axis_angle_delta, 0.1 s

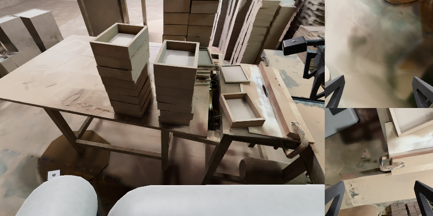R 400 -333 271, 1 -1 -100, 92 -38 1, 89. L 219 470 -151, 15 50 -85, 37 -83 -43, 89. Base. Camera 63 61 531, 70 0 -72, 0 -100 0

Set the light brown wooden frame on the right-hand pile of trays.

left rotation: -0.51 -0.34 -0.79 0.1
base: 1.0 0.0 0.4
